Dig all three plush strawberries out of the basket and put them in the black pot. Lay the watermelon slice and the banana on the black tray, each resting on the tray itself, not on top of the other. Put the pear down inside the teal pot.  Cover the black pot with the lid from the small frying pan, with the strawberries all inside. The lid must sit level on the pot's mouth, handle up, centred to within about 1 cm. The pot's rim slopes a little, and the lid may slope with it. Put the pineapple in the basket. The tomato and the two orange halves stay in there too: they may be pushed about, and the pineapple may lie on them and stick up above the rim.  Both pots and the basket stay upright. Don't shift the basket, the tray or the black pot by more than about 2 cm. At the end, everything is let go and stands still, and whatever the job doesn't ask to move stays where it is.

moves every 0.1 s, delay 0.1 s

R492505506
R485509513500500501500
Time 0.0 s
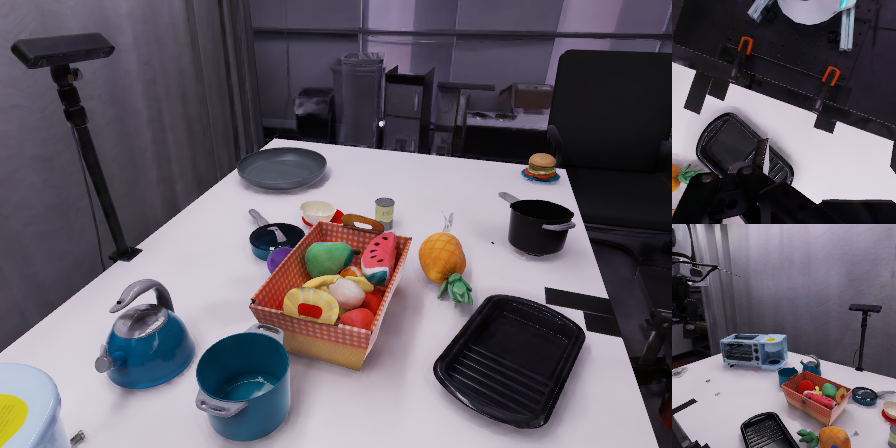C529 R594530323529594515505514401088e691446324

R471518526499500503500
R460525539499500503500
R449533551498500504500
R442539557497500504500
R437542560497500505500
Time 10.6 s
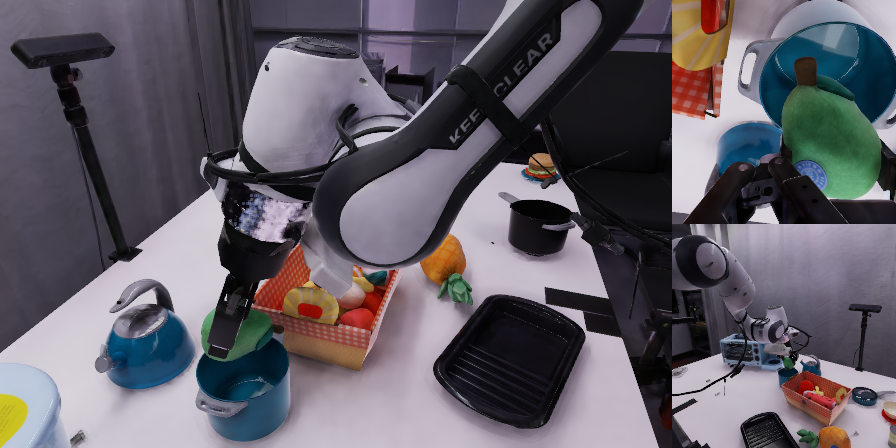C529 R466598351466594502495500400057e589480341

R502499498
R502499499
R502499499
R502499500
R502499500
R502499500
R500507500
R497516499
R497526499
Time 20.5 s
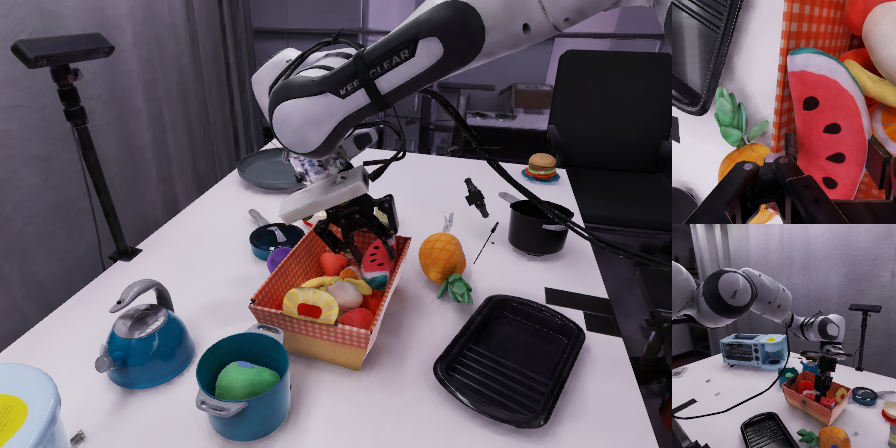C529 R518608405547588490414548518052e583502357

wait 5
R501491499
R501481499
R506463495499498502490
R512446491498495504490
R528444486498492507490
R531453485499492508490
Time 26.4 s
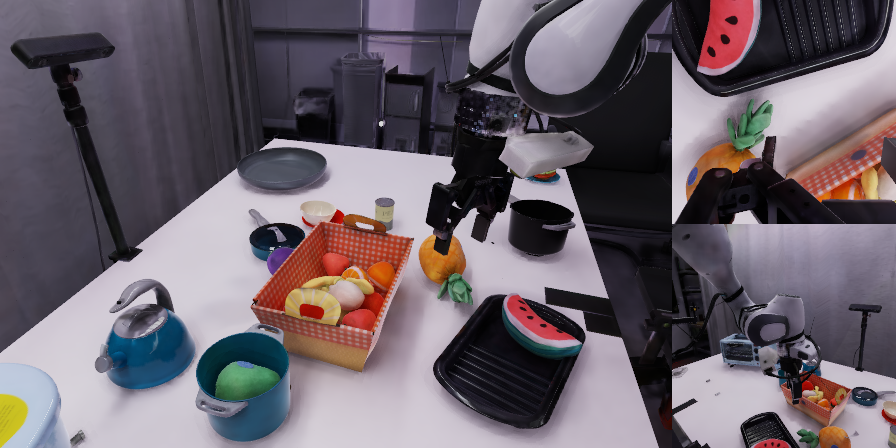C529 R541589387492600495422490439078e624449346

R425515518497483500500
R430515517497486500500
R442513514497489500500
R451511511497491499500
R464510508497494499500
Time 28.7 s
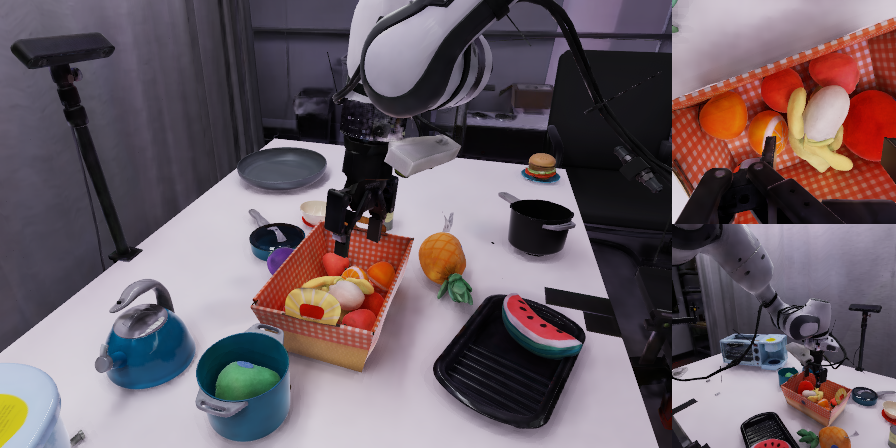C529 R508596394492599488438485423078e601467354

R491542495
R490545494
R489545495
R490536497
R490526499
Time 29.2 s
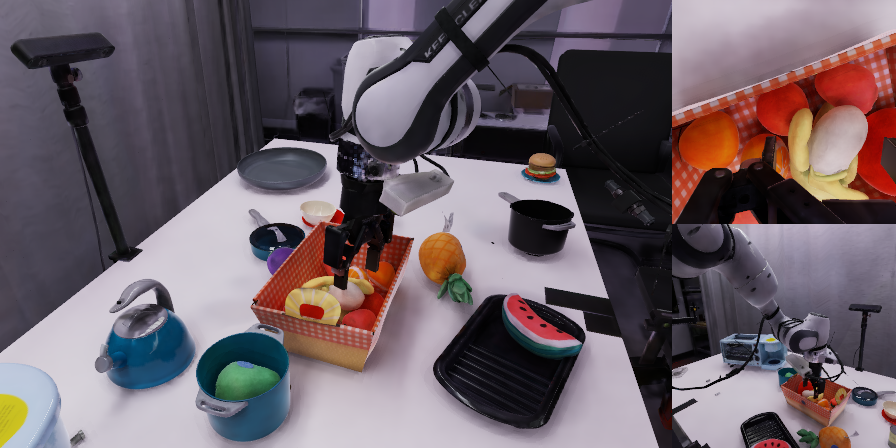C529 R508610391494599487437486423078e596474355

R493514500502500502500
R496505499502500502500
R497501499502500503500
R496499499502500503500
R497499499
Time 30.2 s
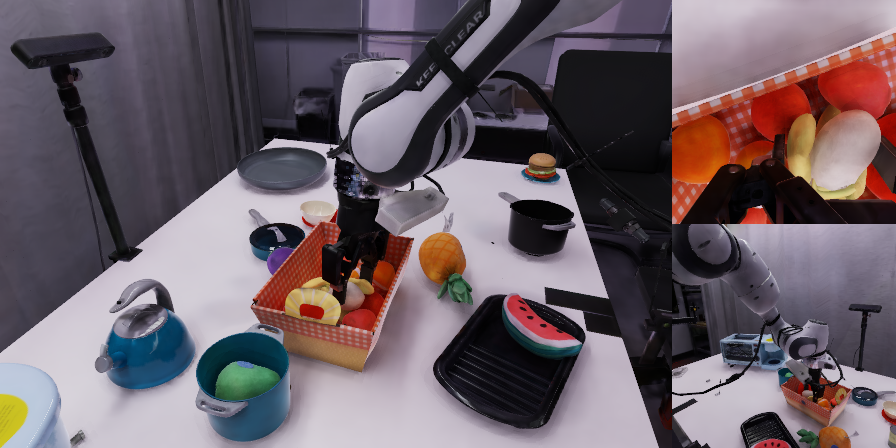C529 R506615391493599488438486423062e594478356

R502500498501500500460
R503500499500500500460
R503499499500500500460
R503499499500500500460
R503499500
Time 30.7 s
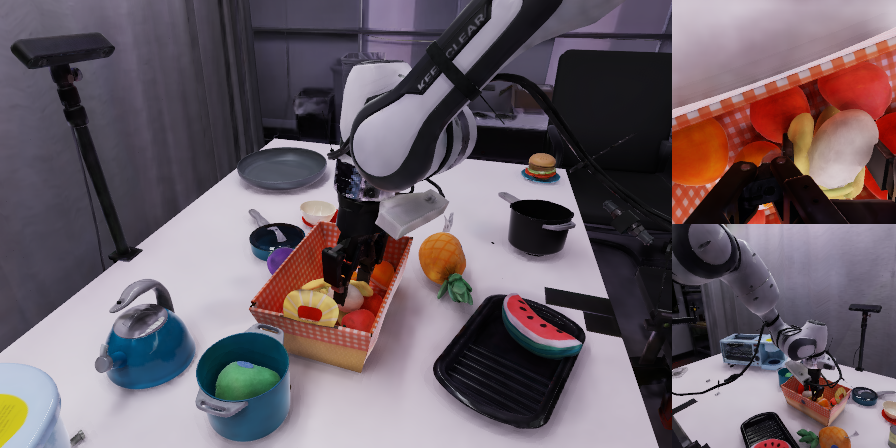C529 R506615391491599489438486423055e594477356

R503499500
R503499500
R502499500
R502499500
hold
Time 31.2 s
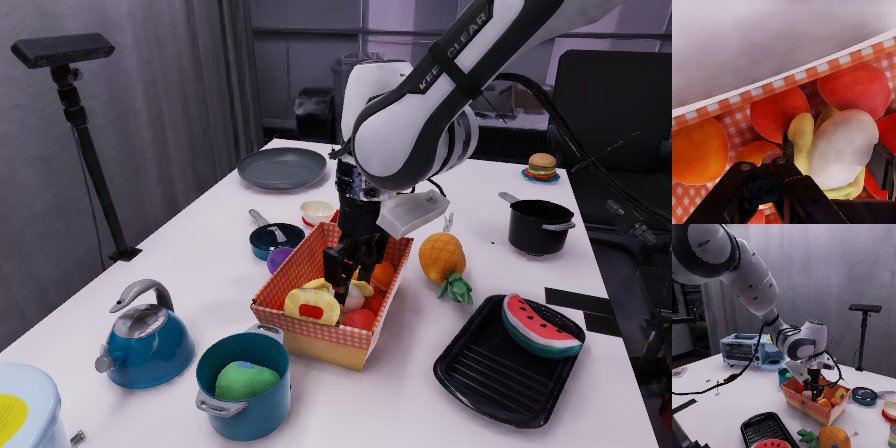C529 R506615391491599489438486423055e594477355

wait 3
R504490500
R508480500
R510460501
R510442503
R517425499499502499490
R525415495499503499490
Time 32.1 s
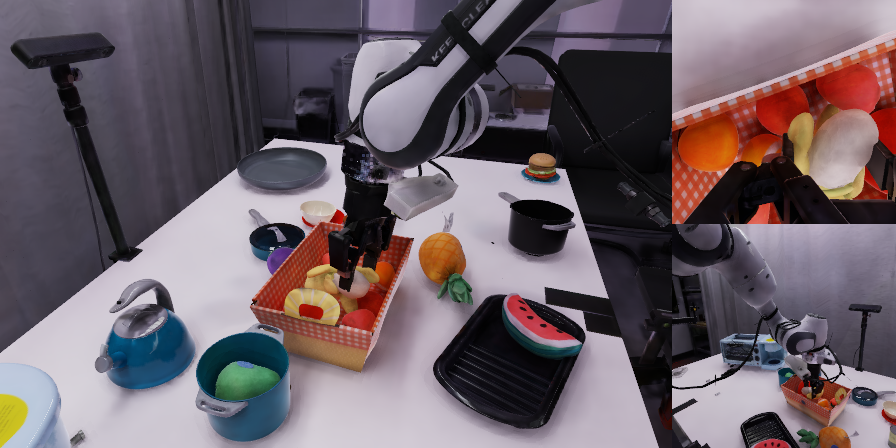C529 R508606391490599488438485423055e599471354

R541421482498505499490
R553431470498507499490
R566452457498508498490
R573468448498509498490
R576483442499509498490
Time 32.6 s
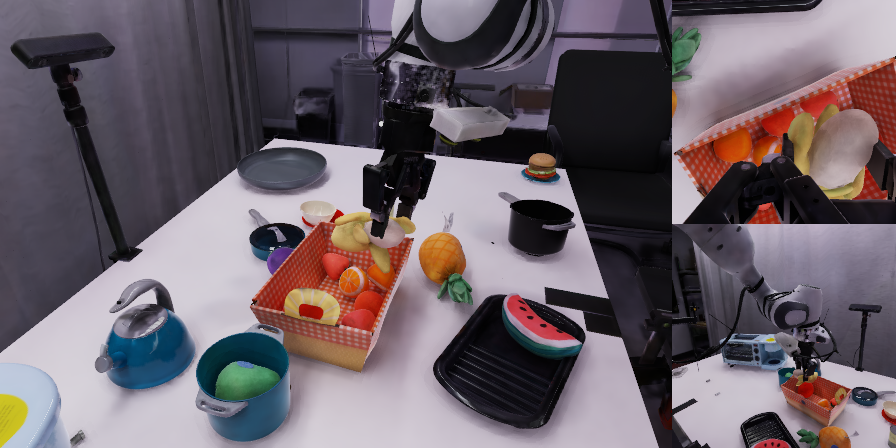C529 R522582384489598484434481427055e617453348

R576491441499510500490
R572504442499510501490
R569513443499511502490
R558531451499510503490
R547546458499510503490
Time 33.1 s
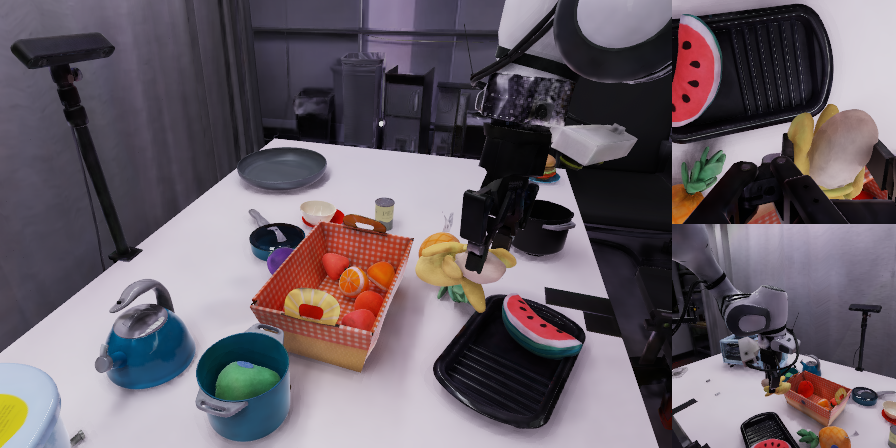C529 R549583364490598481428480434055e635443340

R530558472499508502490
R516565484500507501490
R501564495501505500490
R491563502501503500490
R485553504
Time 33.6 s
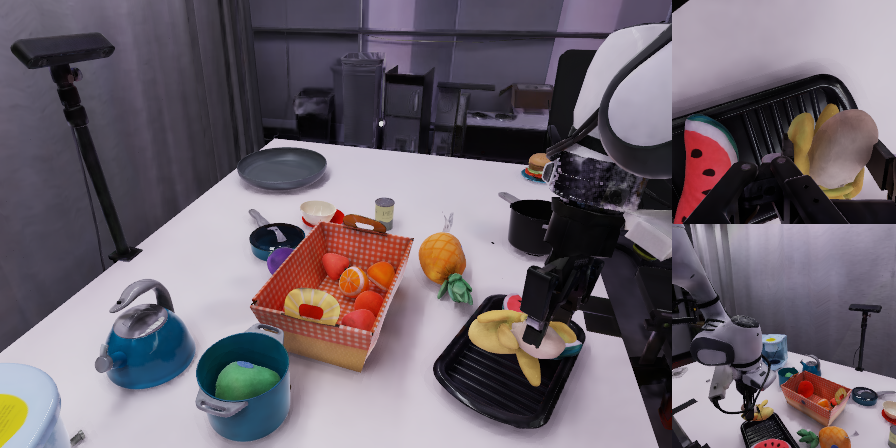C529 R564602352486597480422476442054e630445338

R480544506
R479531508
R479521508
R482513506
R486507505
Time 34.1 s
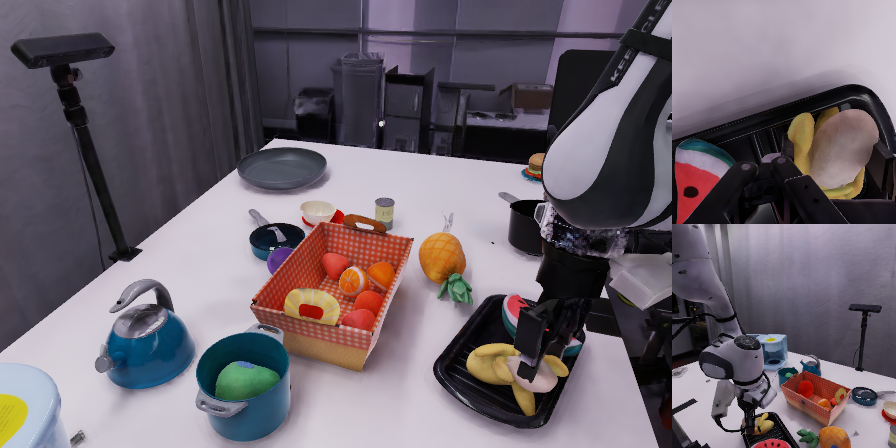C529 R565615352487597479421477442054e616452341

R486505504501501502526
R486504504501501501526
R486504505501501501526
R486504505501501501519
R486504505501501501511
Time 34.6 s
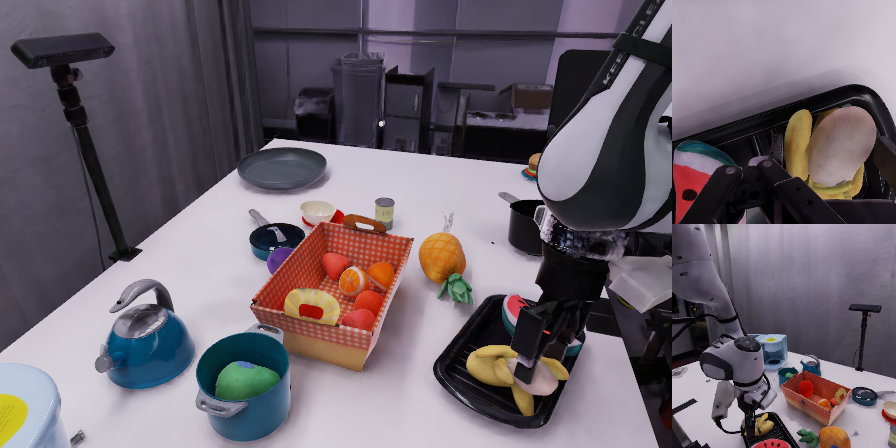C529 R565615352486597479422477443073e615452342

R486504505
R487504504
R490504503
R494503501
R497502500
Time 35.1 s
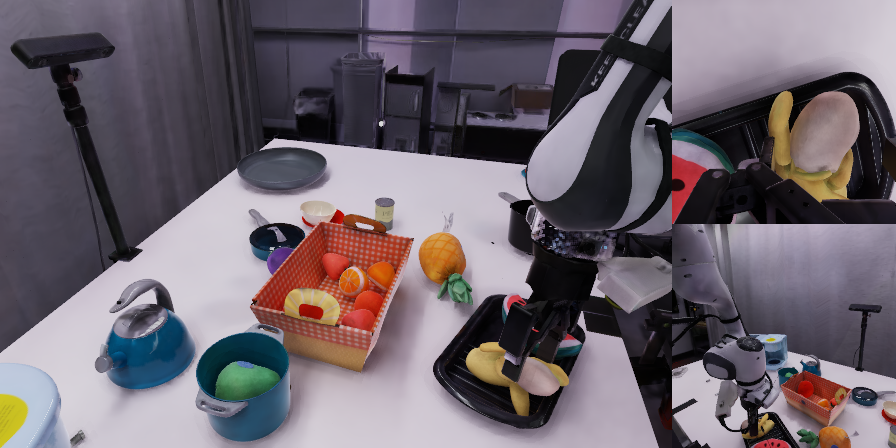C529 R562616353485597480422476443080e614453342

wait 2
R501498499
R501498500
R501498500
R501498500
R501498500
R501498499
R501498499
R501498499
R501498499
R501498499
R501498499
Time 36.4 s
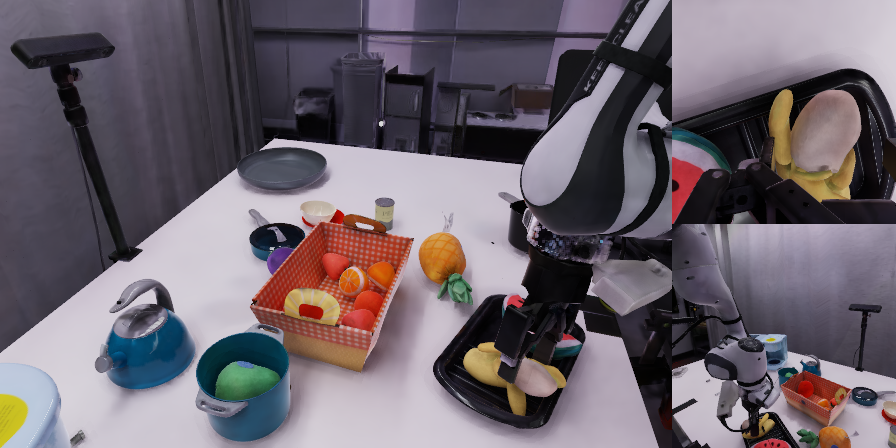C529 R561617354485597480421477443080e613454343

R501498499
R502498500
R502499500
R502500499
R502500499
hold
R505490501
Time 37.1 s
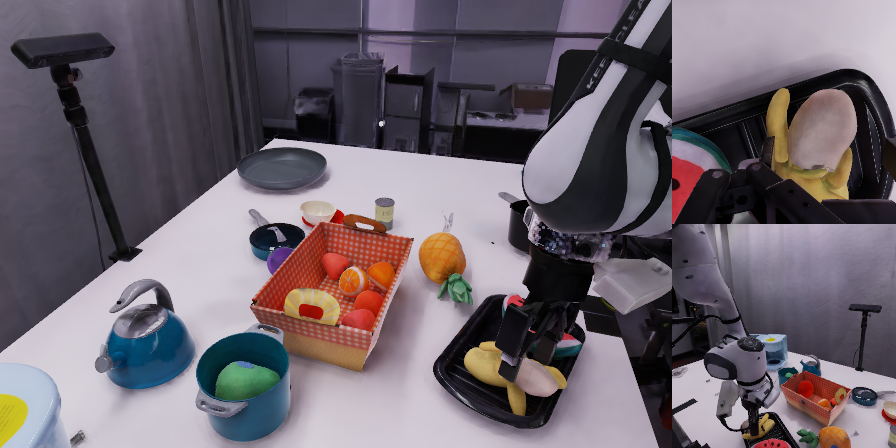C529 R561616354485597480421477443080e614454342

R509481502
R509463507
R507449512501498500500
R486445524502496498500
R467447532504494496500
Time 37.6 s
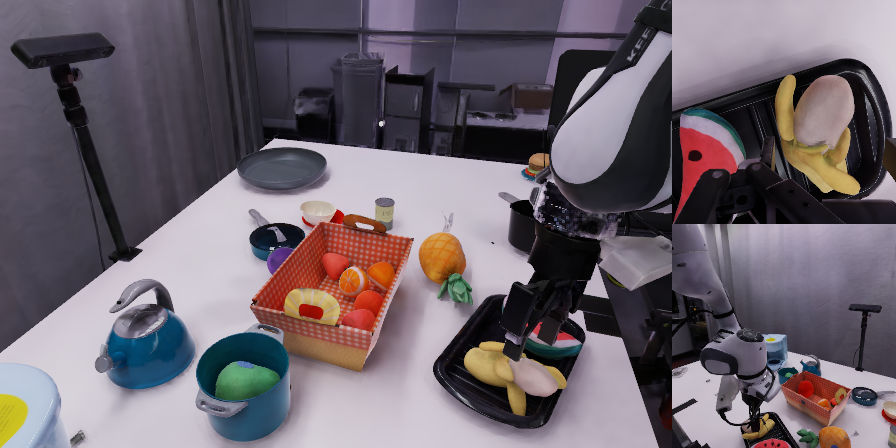C529 R562608357486597483421478442080e620449341

R449461540506492493493
R438477546508490491493
R431493550509489489487
R426506553510489487493
R426515555510489486494
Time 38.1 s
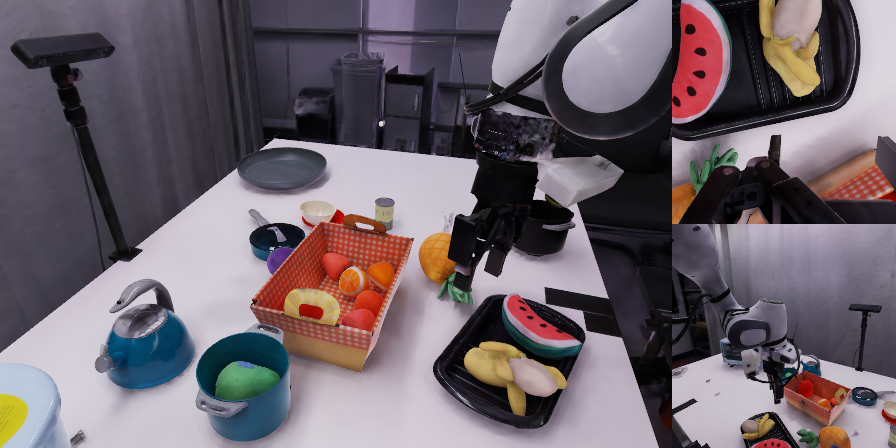C529 R544591371491599490427487433068e626447342

R426521556510489486500
R432524553509490487493
R438524550508491488493
R449525543507492489495
R457526537506493490500
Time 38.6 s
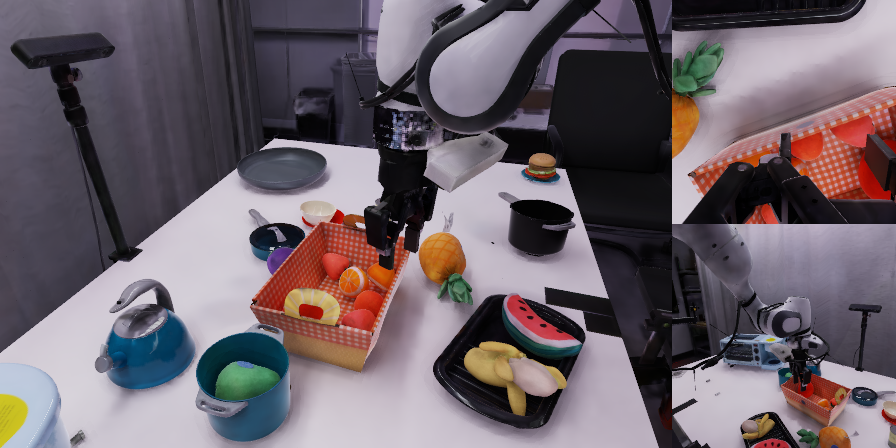C529 R521593386502600498434500425058e608459346

R471525528505495492500
R482525522504496493500
R491519517503497494500
R497514514503498495500
R499509512502498495500
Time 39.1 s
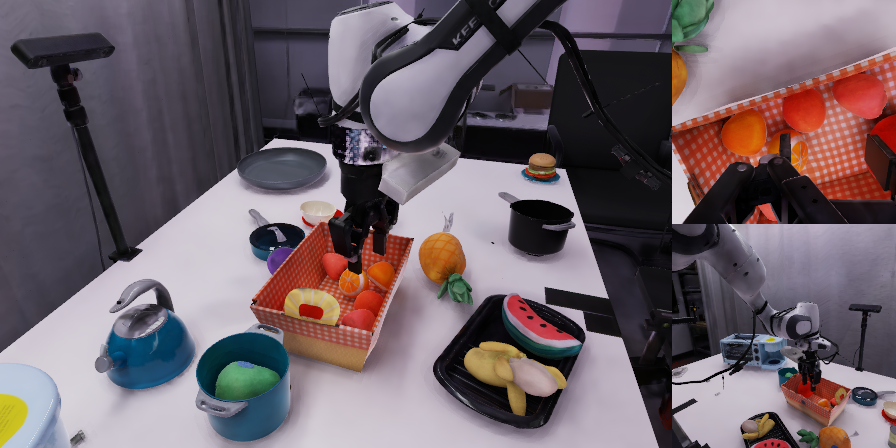C529 R512599392506600501437505423058e598468347

R500506511502498496500
R500506510502498496500
R501506510502498496500
R500506509502498496500
R499506506501498497500
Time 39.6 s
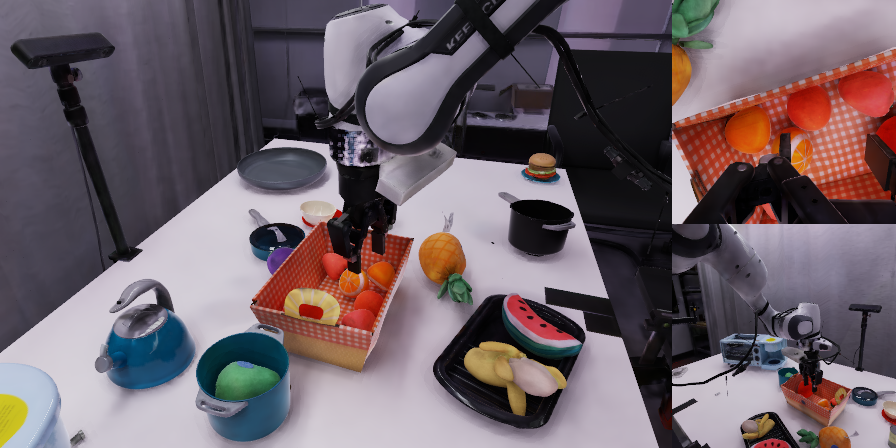C529 R512600393508600502437507422058e597470348

R499504503
R499502501
hold
R500498499
R501497499
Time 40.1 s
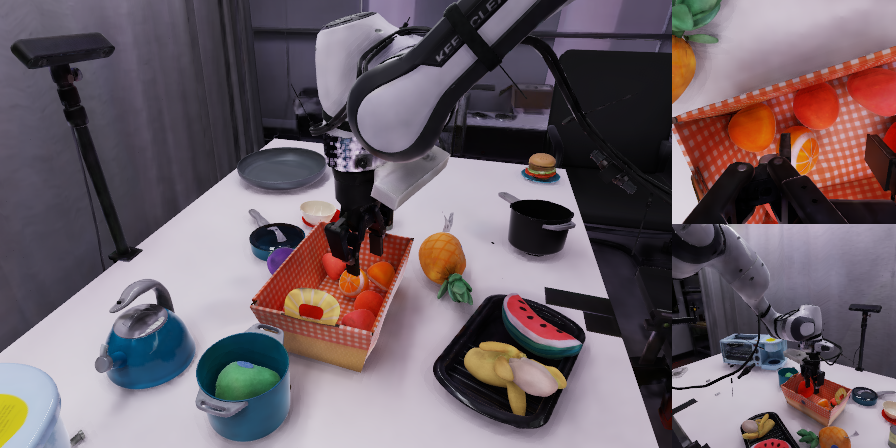C529 R511602395510599503438509422058e595472348

R501498499
R502498499
R502498499
R502498499
R502498499
R502498499
R500509500500501500500
R498520501
R499533501500503500500
R499544502500504501500
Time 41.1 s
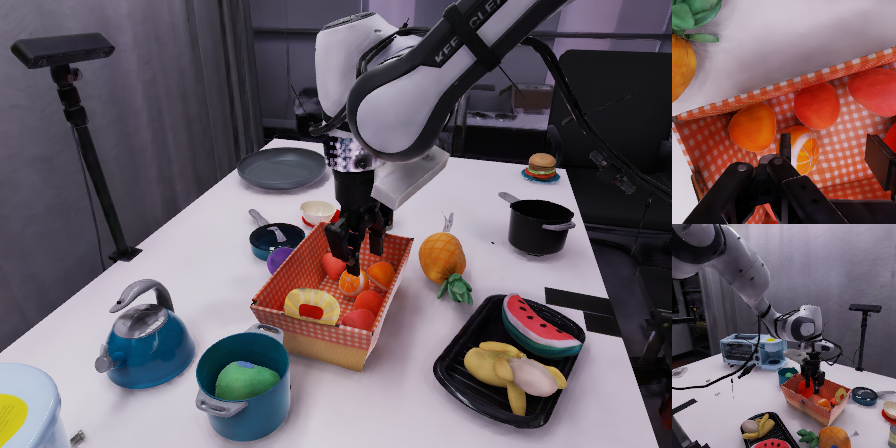C529 R512603395511599503439509421058e595473348

R497550503500504502500
R494551503500504503500
R492543502500504503500
R490534501500503504500
R490522499499503504500
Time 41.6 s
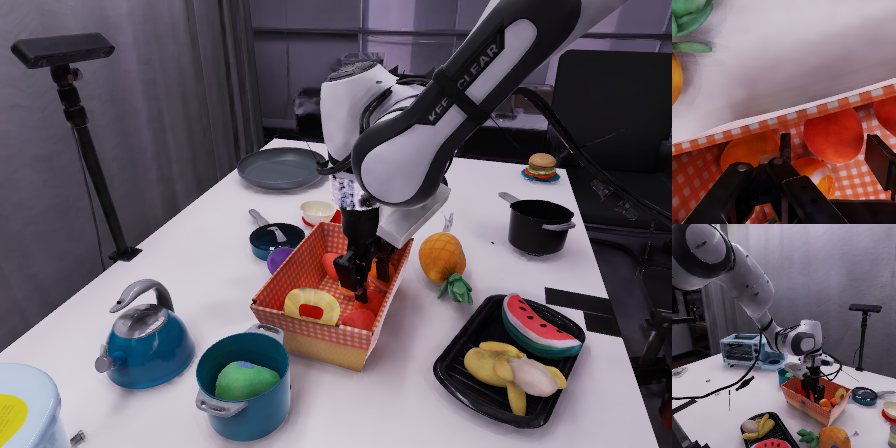C529 R515617396513599504439511422058e591479349

R492513497499503504500
R492508497499504504500
R492507498499504504500
R492507498499504504500
R492507498499504504500
R492507498499504504500
R492507498499504504500
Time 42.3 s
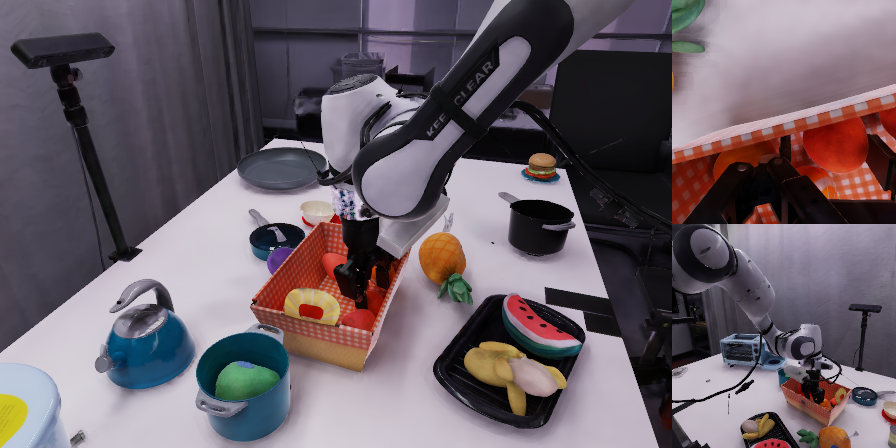C529 R515619396512599504439511422058e590481350

R494507498499503503460
R496506499500502502460
R498504499500501501460
R498501500500500500460
R499500500500500500462
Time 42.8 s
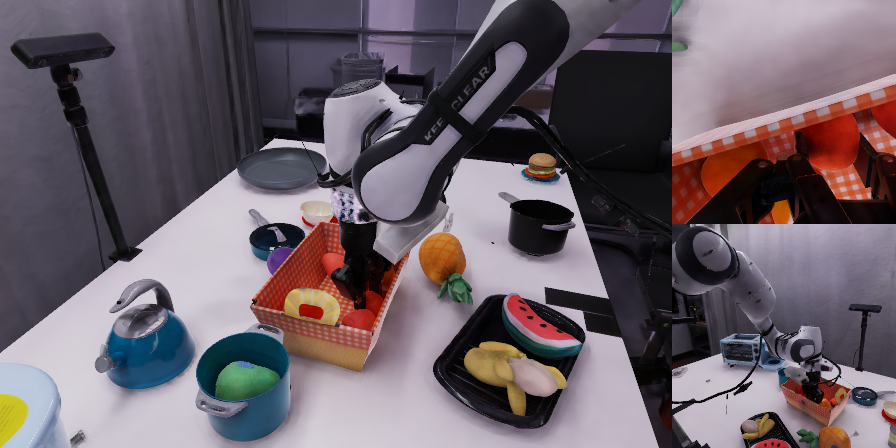C529 R513621395509600503436509423038e589482350

R500500500500500500462
R500500500500500500462
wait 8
R501491498
R502483496
R499466495
R497451494
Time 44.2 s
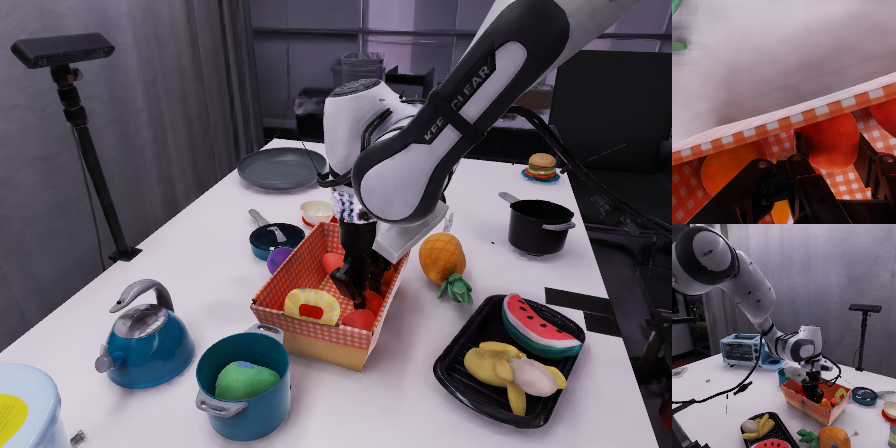C529 R513620395509600503436508424037e590481350

R500431495500502499490
R506416496500505499490
R523412506501507499490
R539414516501509499490
R562434527501511498490
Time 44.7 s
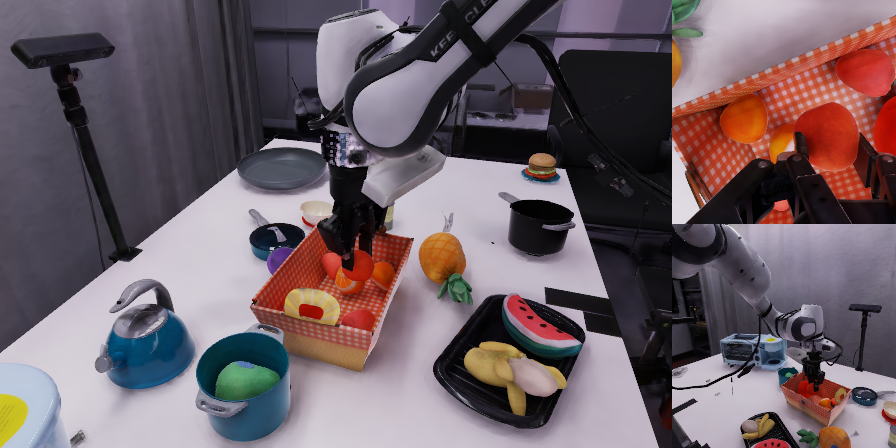C529 R509598397505600502432505427037e597471349

R578452534501512498490
R590473537501512498490
R595486537500513499490
R594492537501513501490
R592495535501512502490
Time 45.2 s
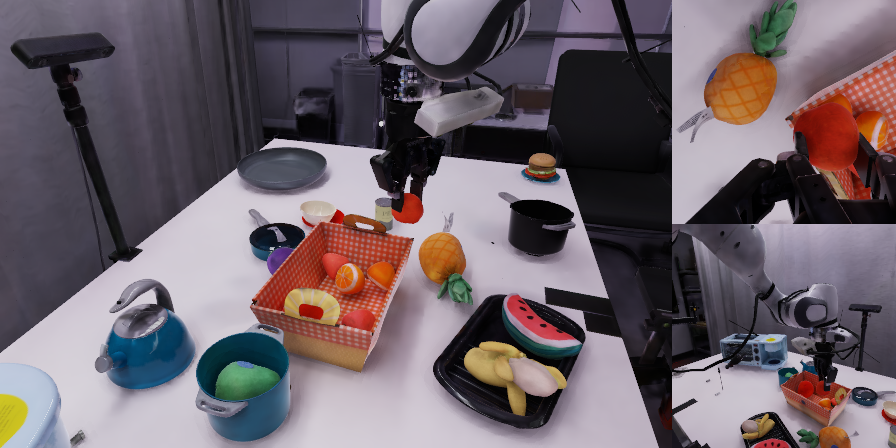C529 R531584413505600502420505440037e611458351

R590495533501511502490
R588494532500511503490
R587493532500511503490
R585493532499511504490
R584495532499510504490
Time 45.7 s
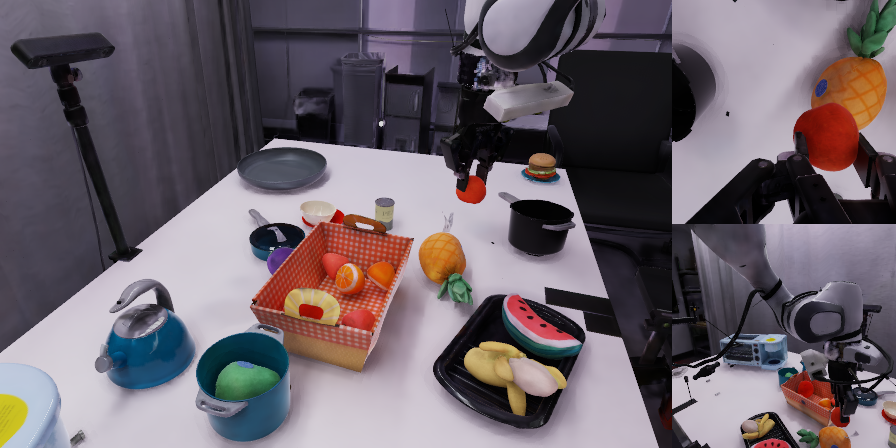C529 R562584431503600503410504456037e622451355

R582497531499510504490
R577502529499509504490
R572507527499508504490
R560516522499507504490
R550524519499505503490
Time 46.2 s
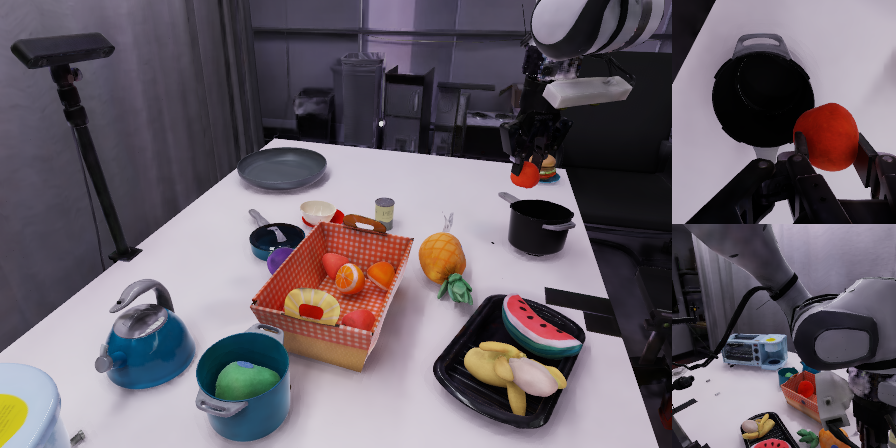C529 R591585447500600502404501471037e630449360

R532531512499503502490
R519536508499502501490
R508532500
R503525496
R501515496
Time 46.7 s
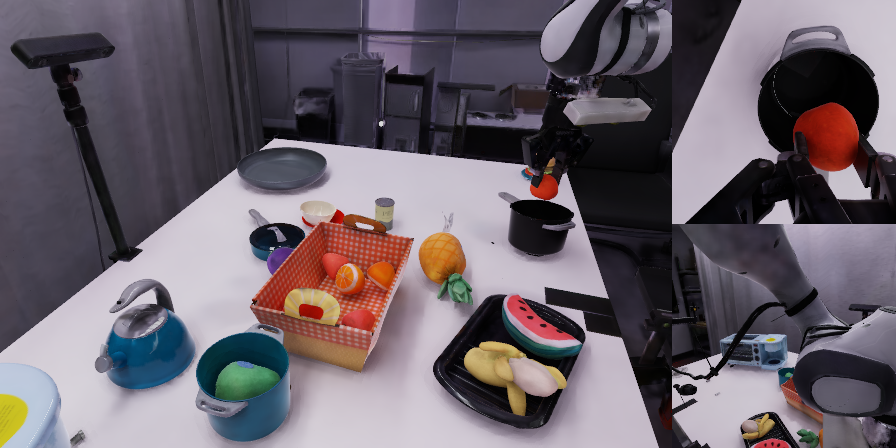C529 R602595451498600501402498478037e628452365

R500506497
hold
hold
R502499499
R501499499
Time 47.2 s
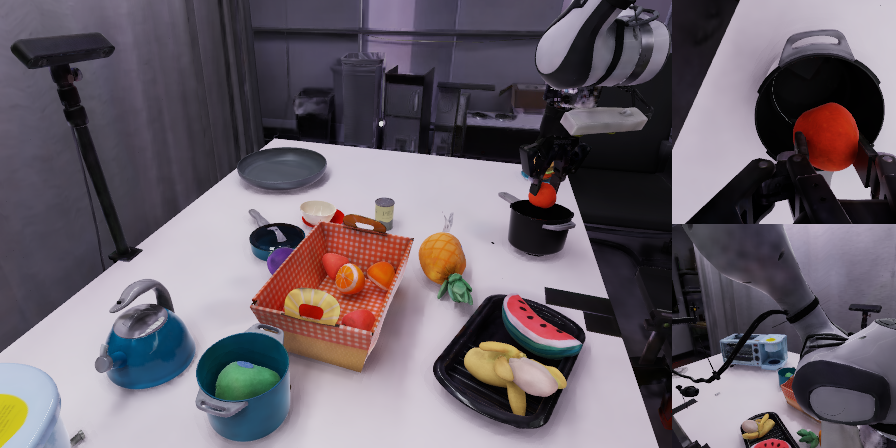C529 R601597451498600501403498478037e627454366

R501499499
hold
R500499498
R500499498
R500499498
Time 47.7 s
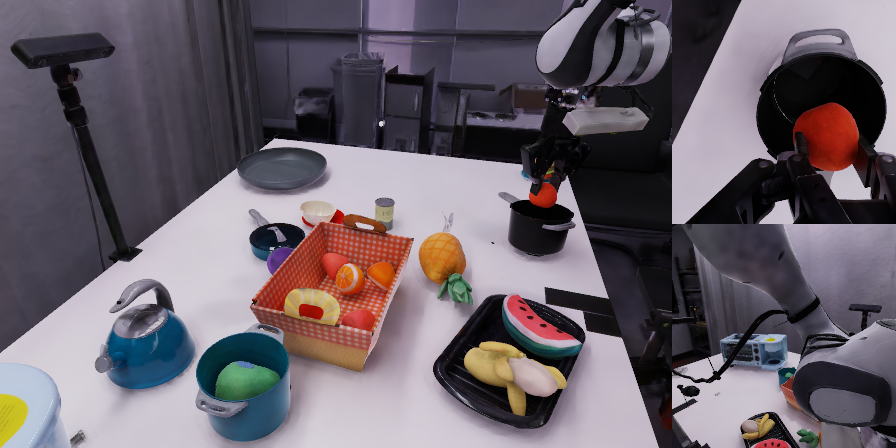C529 R602598451498600501403498476037e627454367

R500499498
R501499498
R500507503
R498515507
R499523509
R500531511
R500536511
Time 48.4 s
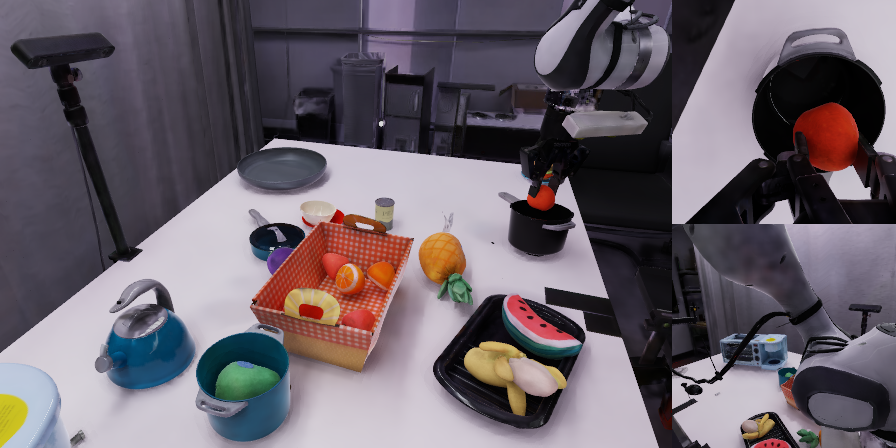C529 R601600451496600501403496476037e626455368

R499538512
R498534511
R498530510
R498526509
R498524508
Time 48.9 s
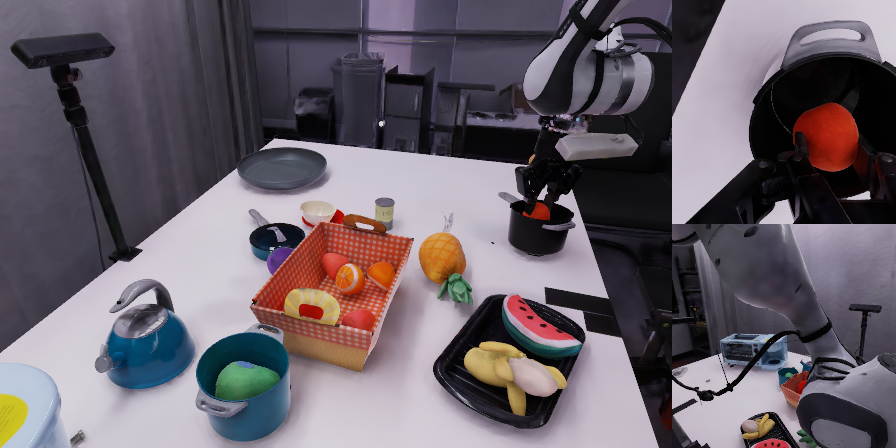C529 R601610452496600501403497476037e622461374

R498521508
R498520508
R499515505
R500512503
R500508502
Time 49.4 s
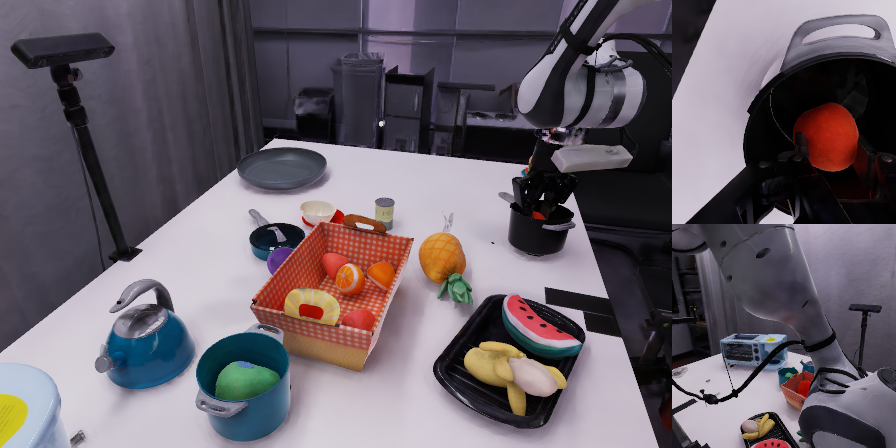C529 R601615452497600501403497476037e620464376

R500506503
R500506503501500499515
R500506503501500499515
R501506503500499499515
R501506502500499499510
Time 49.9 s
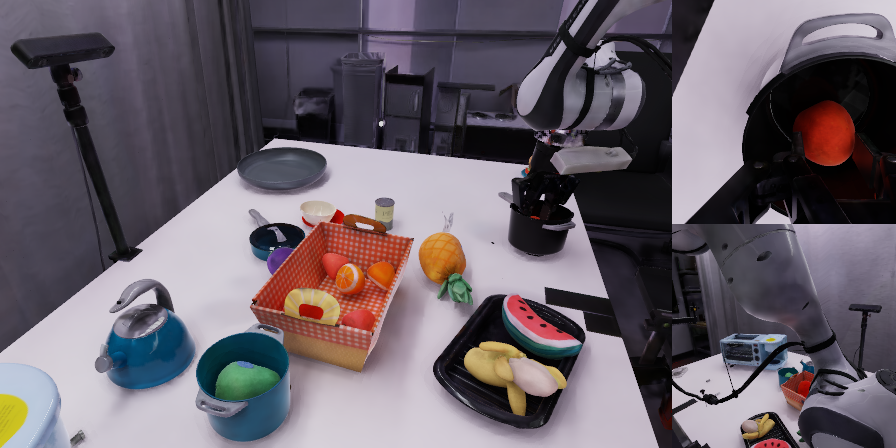C529 R601615453497600501403497476046e620464377

R500504502
R499503503
R499501503
R499500502
hold
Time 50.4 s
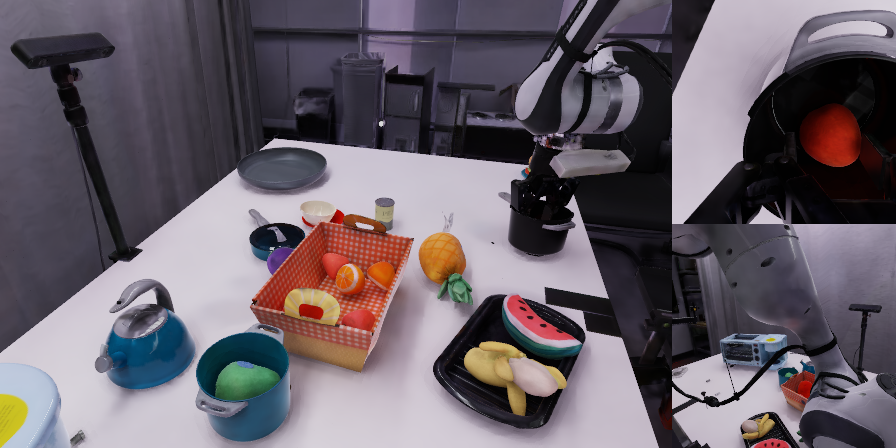C529 R601617453497600501403498476051e619465377

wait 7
R502491496
R503482493
R504472492
R504463491
R502450487
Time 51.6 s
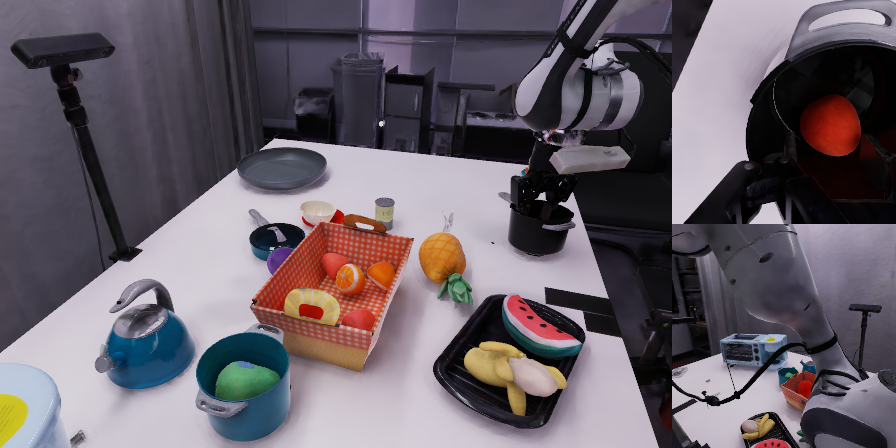C529 R601614455497600503403498476051e620464376

R500441483
R479444471497495499500
R459451458496489498500
R442467446495482498500
R434480439495478497500
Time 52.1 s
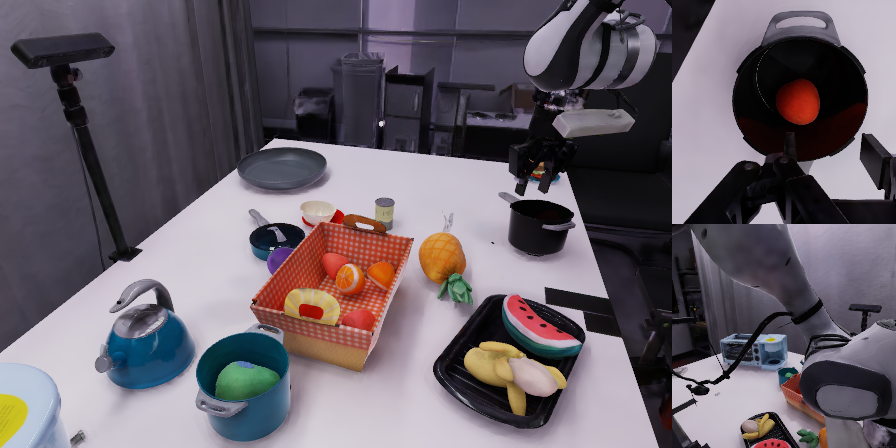C529 R593597451496600502406497467051e624455367

R434490438494475497506
R436496439494473496506
R437497443494470497500
R436496448494468497500
R435496451494466498500
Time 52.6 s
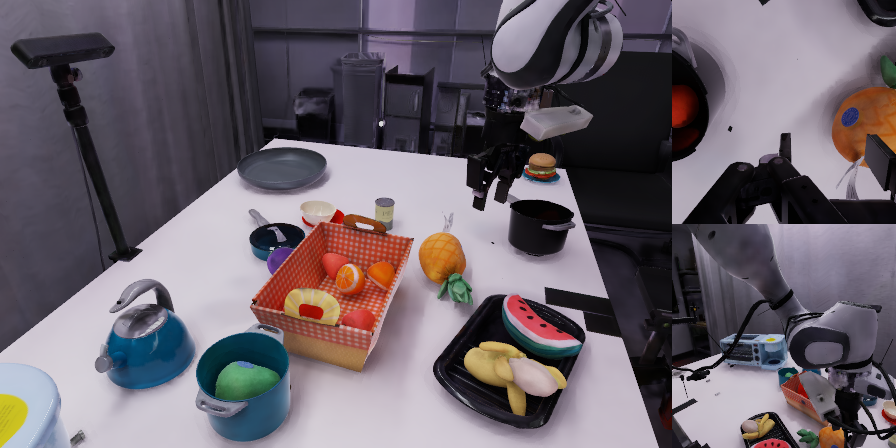C529 R566594428497600494422494438058e621454359

R434498453495466498500
R433501454495466498500
R433503455495466498500
R432504456495466499506
R431505457495467499506
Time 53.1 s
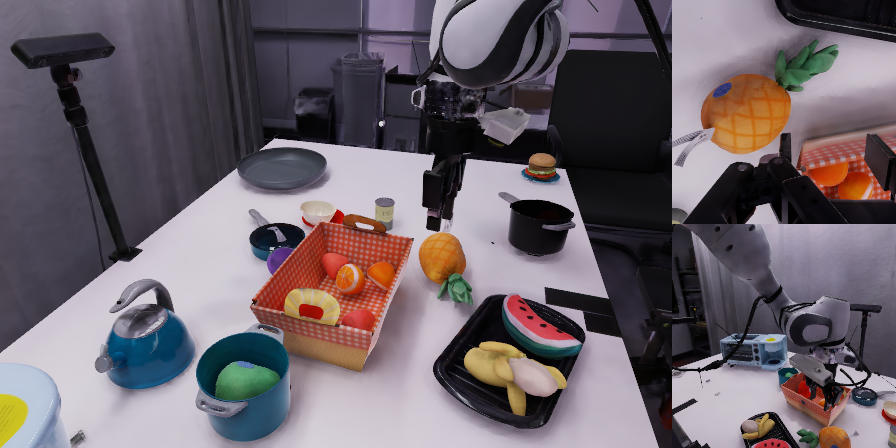C529 R539592407499599486454487412058e614457356

R433507459496469499505
R434509460496471499500
R442513465497475499500
R448517470498479499500
R462522480499484499500
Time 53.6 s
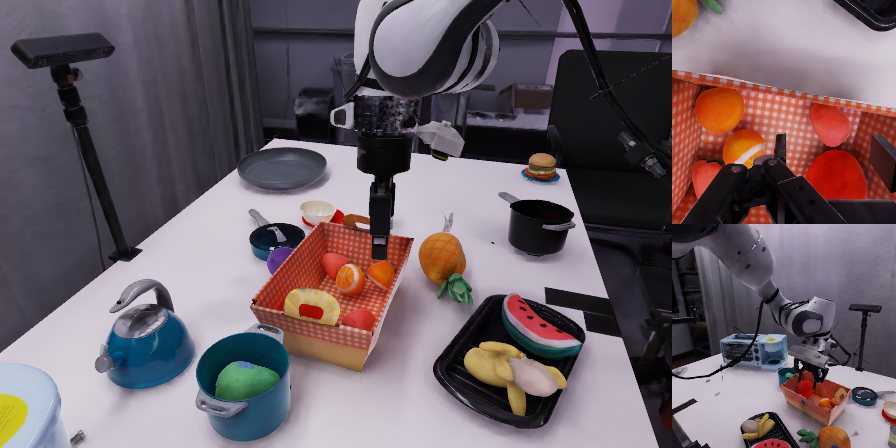C529 R514594389501598479489480403064e604465356

R473527488500487498500
R487524495500492497500
R497520499501495497500
R501512502501497497500
R502505503502498497500
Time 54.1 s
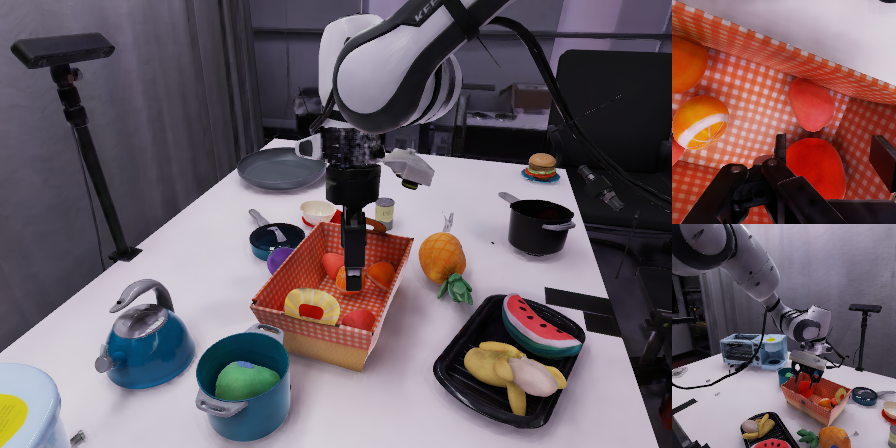C529 R506602383502597477501477403064e597473357

R501500503502498498500
R501499503502499498500
R501499503502499498500
R501499503502499498500
R502499503502499498500
